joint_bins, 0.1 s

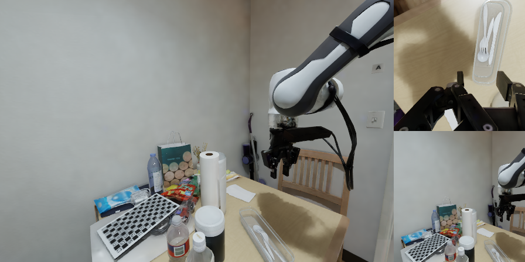R joints -5 -3 -8 -137 -2 136 13, 484 -117 269, 3 -4 -100, 39 92 -3, 48. Camera 259 403 510, 80 -58 -15, -59 -80 -4

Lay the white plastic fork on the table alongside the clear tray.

129 141 130 129 133 138 131 140
